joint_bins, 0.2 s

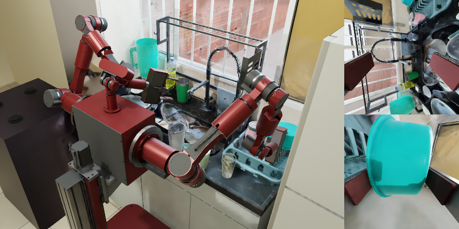R joints 35 73 -84 -114 -9 55 75, 584 -519 190, 93 6 -37, 37 6 93, 76. L joints -70 101 8 -112 101 -64 148, 358 -19 389, 86 -34 -38, -38 7 -92, 92. Camera -634 -850 1125, 63 53 -56, 64 -76 0

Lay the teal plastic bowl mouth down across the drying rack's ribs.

126 129 125 128 124 130 132 180 128 128 128 128 128 128 128 255
